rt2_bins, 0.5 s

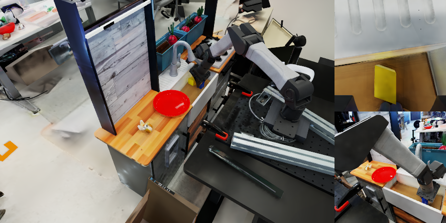R 465 -266 34, 40 -6 -91, -15 -99 0, 32. Camera 90 680 880, 37 -57 -74, -84 -54 0

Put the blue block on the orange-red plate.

0 127 128 128 129 129 128 179
